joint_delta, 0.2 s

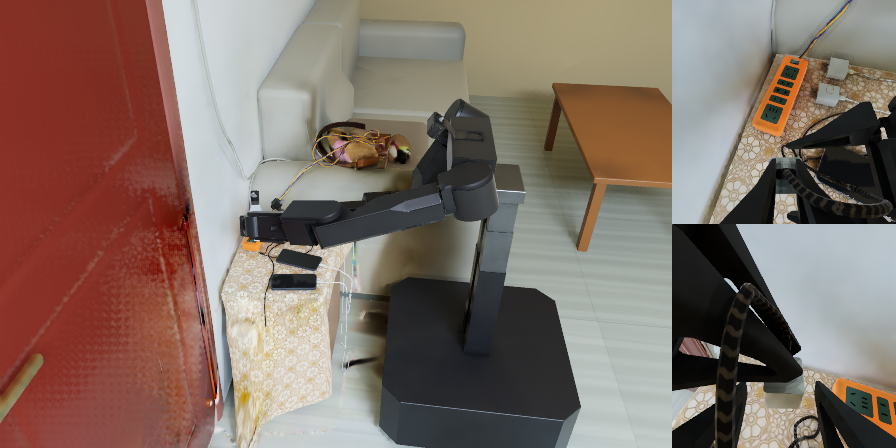R joints -28 -2 25 -70 -7 -8 27, 615 -22 124, 91 25 -34, 28 -96 4, 52. L joints 72 -7 -88 25 60 -52 -11, 628 -17 155, 21 -76 -61, -97 -26 -1, 14. Camera 162 1500 1239, 11 -82 -56, -99 -14 0

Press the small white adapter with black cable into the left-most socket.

R499501499500500498503501 L500500500500500500500486
